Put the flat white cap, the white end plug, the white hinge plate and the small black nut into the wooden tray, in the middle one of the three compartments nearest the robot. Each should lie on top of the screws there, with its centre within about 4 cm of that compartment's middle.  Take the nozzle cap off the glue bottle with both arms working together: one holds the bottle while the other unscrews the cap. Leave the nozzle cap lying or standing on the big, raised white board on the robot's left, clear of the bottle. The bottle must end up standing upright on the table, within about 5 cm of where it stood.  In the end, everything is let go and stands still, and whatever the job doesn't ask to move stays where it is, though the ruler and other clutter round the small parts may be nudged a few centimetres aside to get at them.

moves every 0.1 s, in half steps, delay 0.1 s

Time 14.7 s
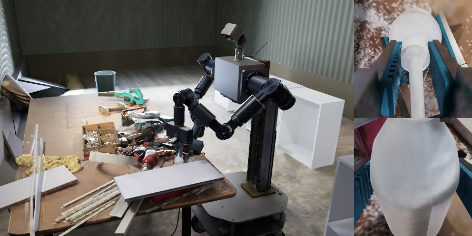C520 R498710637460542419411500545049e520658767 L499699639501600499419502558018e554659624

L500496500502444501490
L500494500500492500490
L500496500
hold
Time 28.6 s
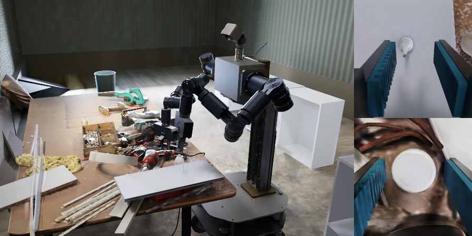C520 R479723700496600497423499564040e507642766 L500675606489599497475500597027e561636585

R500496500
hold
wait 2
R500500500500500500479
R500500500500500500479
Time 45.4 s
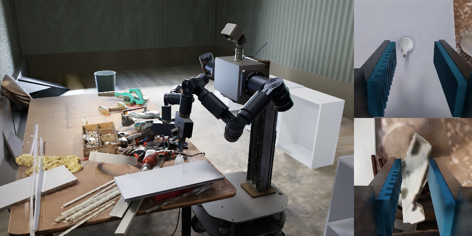C520 R479716697500600491599499489018e502643771 L500675606489599497475500597027e561636585

R497404508
R484398509492500505500
R473404509483500511500
R464408506476500515500e468518548
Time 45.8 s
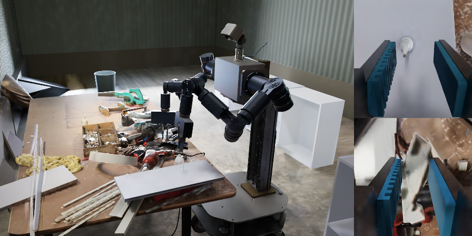C520 R477696698496599484599502490018e496639775 L500675606489599497475500597027e561636585

R454412504470500517500e477530547
R453414506470500519500
R453414506472502519500
R473452505483502511500
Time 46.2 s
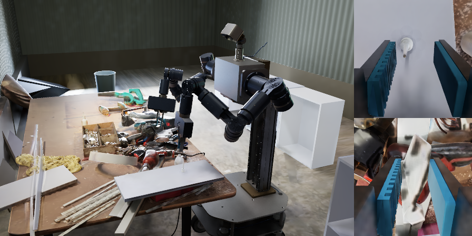C520 R467676699483591463598514488018e491643784 L500675606489599497475500597027e561636585

R495490502e505510498
Re510508491
hold
hold
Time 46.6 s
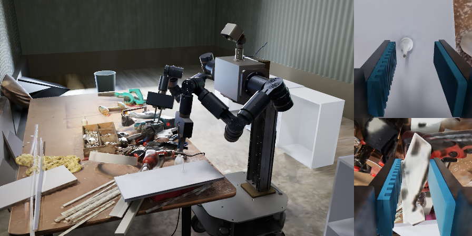C520 R466674700481590461598514487018e490644786 L500675606489599497475500597027e561636585

hold
R485502499e501498498
R444512497499504508500e499500502
R391524501499508519500e497504509
R345534516500508528500e495506513
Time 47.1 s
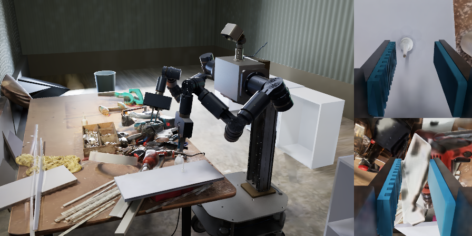C520 R453677699474588461596521484018e490645787 L500675606489599497475500597027e561636585

R313542540507508534500e496510518
R296550568515506542500e496510518
R298548592522502544500e494512521
R311546614530500545500e495510519
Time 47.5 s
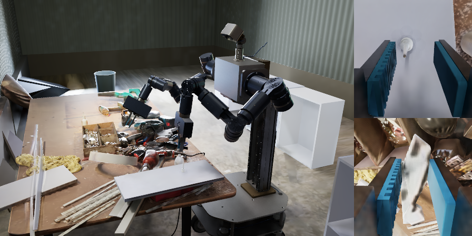C520 R410687713447580470585551486018e489646791 L500675606489599497475500597027e561636585

R340538618534496540500e495510519
R375532610535494532500e496508516
R413522587530494524500e498506512
R451512552519496513500e498506510
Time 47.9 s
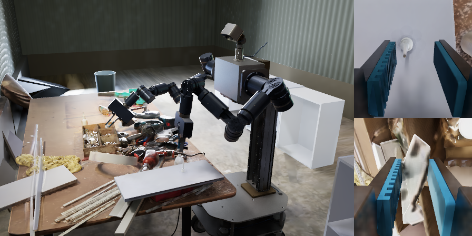C520 R382694736429569486569572505018e488648794 L500675606489599497475500597027e561636585

R483504517505498504500e501504504
R499502504
hold
hold
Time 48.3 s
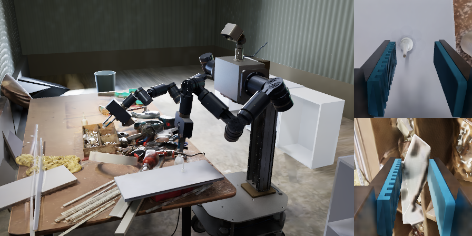C520 R380695738428568488568573507018e488648795 L500675606489599497475500597027e561636585

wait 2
R498512499
R498524499
R497528501503500499500
R498518499
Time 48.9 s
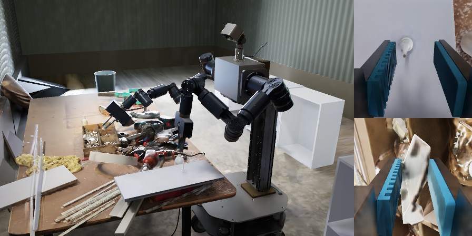C520 R379699739428569489568573508018e489649794 L500675606489599497475500597027e561636585

R500520500
R498526499501500498500
R498526499
R500518500
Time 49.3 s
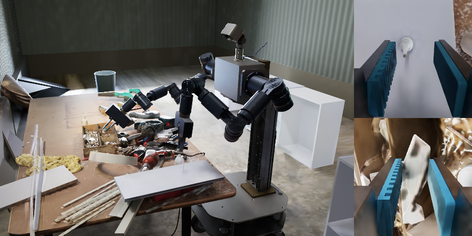C520 R379704739429569489569572508018e490648791 L500675606489599497475500597027e561636585

R498518499501500498500
R498526499
R497522501
R500514500
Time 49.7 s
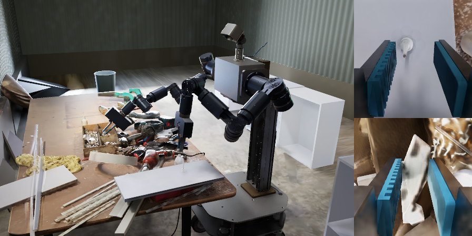C520 R378709739429570489570571508018e491647787 L500675606489599497475500597027e561636585

R501510498
R501506498501500498514e502492488
R501500498501500498510
hold
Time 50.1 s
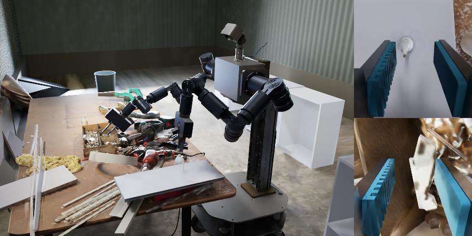C520 R379710739430570489570571509029e492646785 L500675606489599497475500597027e561636585

hold
hold
hold
R504460499
R511420500
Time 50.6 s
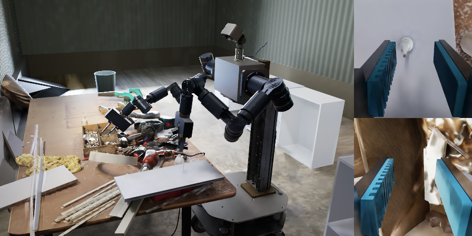C520 R380706738430571488570571509029e491646787 L500675606489599497475500597027e561636585

R525416494503494503494
R543424488509488503494
R558432476513482505500
R563442478517480506500
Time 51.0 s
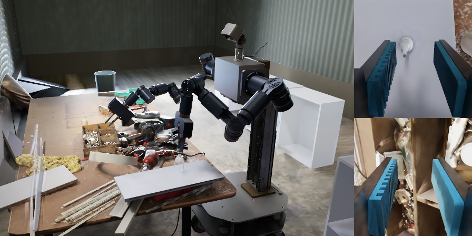C520 R388689735429570487567572519024e488649796 L500675606489599497475500597027e561636585

R566442475515480505500
R565442475515482505500e510514495
R565444473517480506500e511512487
R568444472515480505500
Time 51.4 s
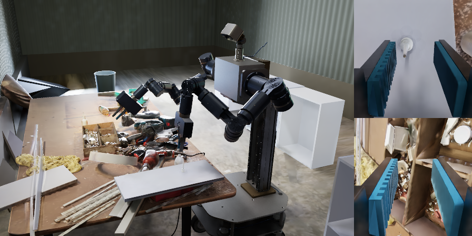C520 R402676729428568485559571539023e489652797 L500675606489599497475500597027e561636585

R538468484507490505500
R507494498
hold
hold
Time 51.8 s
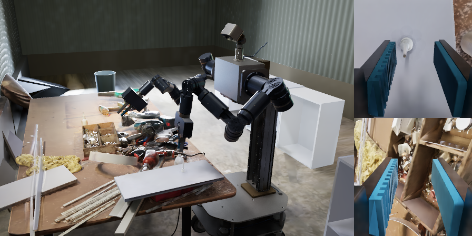C520 R407672727428567483556571543023e489652796 L500675606489599497475500597027e561636585

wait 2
R509504493498500495500e499498496
R534518470491502484500e504492484
R570536442484506473500e507488469
R603544421480510463500e512484455
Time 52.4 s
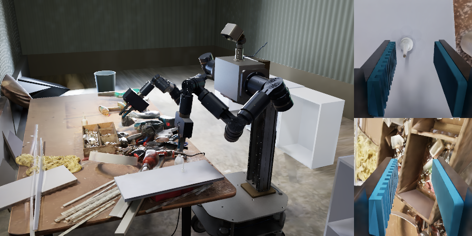C520 R415676721435574480565567537023e490650792 L500675606489599497475500597027e561636585

R635548409479512452500e517478447
R662546406481514446500e522474440
R680538415488516445500e526472439
R690528429495516445500e529470438
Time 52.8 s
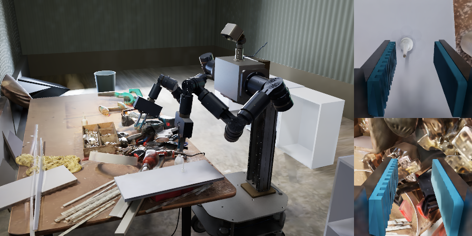C520 R449686702466591475590539519023e495646781 L500675606489599497475500597027e561636585

R689518443502516448500e531472443
R671510462508514456500e531474450
R647504477509512465500e527480461
R610500489508508473500e520486473
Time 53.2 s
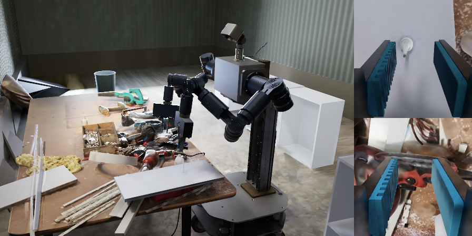C520 R485689693496598481600506507023e500641771 L500675606489599497475500597027e561636585

R563498495505504485500e512492485
R522498497e505496493
R504500499
hold
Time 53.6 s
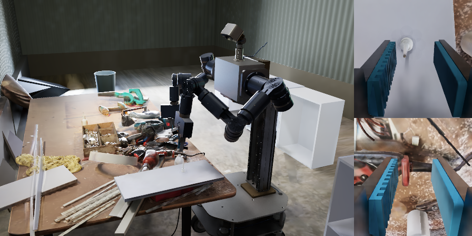C520 R493689692502599483600499505023e503639768 L500675606489599497475500597027e561636585

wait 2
R500524494e501508503
R502580484500504500500e508524507
R504618482500506500500e514538509
R505598491e512532509
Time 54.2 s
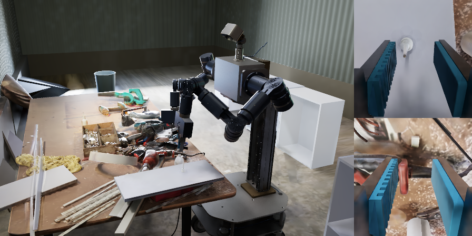C520 R494703689501599483600500503023e504642768 L500675606489599497475500597027e561636585

R503542497e505514504
R500508500
hold
hold
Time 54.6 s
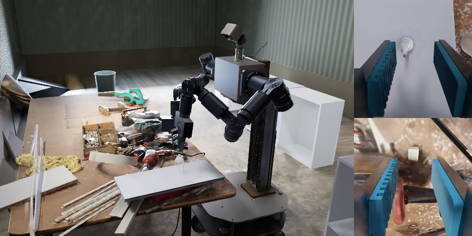C520 R494709689501599484600499503023e505645769 L500675606489599497475500597027e561636585

hold
R501508498
R499516497
R499518496500502500500
R501518496
R501518498
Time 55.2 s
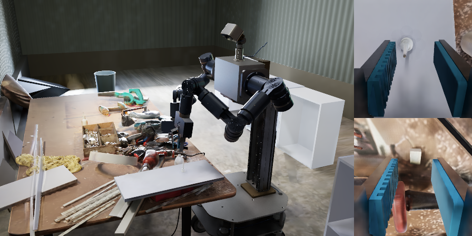C520 R494713689501599484600499502023e506646769 L500675606489599497475500597027e561636585

R499518497
R499516496
R501516496
R501518498
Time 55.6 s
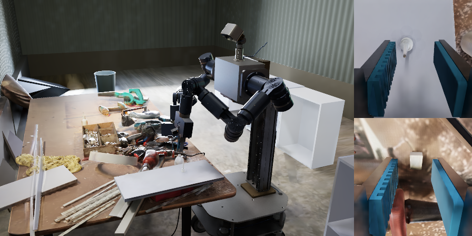C520 R494716688501599484600499502023e507647768 L500675606489599497475500597027e561636585

R499518497
R501510498
R501506498
R501508498
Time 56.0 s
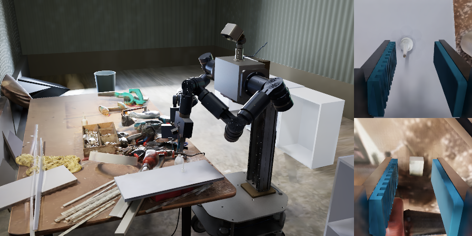C520 R494719688501599484600499502023e508648768 L500675606489599497475500597027e561636585

R501508498
R501506498
R501506498
R501506498
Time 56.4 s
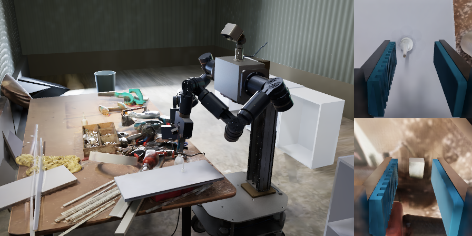C520 R494721687501599484600499502023e509648767 L500675606489599497475500597027e561636585

R500506500
R500506500
R500504500
R501504498
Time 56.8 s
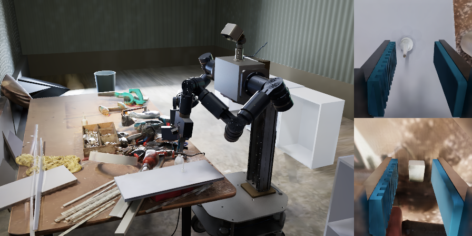C520 R494722687501599484600499502023e509648767 L500675606489599497475500597027e561636585

R501506498
R500504500
R500504500
R500504500
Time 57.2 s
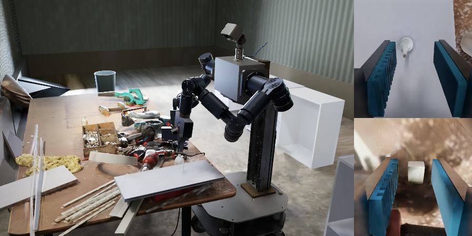C520 R494723687501599484600499502023e510648767 L500675606489599497475500597027e561636585

R500504500
R500504500
R500504500
R501504498
